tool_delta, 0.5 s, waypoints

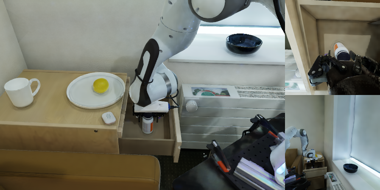R 30 749 720, 0 100 0, -100 0 4, 76. Camera 829, 0 64 77, 100 0 0

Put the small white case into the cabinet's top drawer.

R508512329500499478500
